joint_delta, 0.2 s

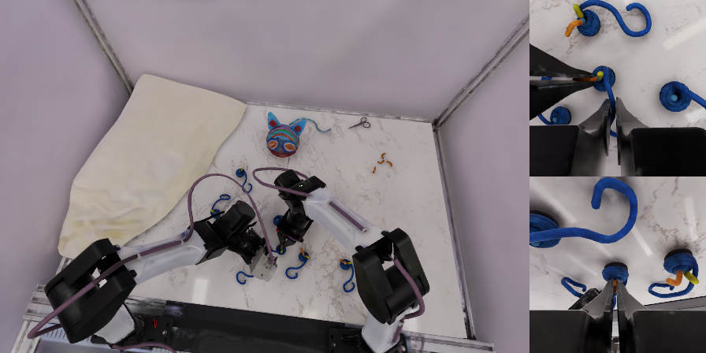R joints 32 113 79 -60 -6 64, 248 -83 38, -12 7 -99, -52 -85 0, 4. L joints -46 102 52 -4 39 71, 224 -39 38, -13 -77 -63, -80 45 -39, 5. Camera 54 -30 864, 44 2 -90, 6 -100 1

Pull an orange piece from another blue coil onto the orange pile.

R501490525463501500496 L500507499501498500495
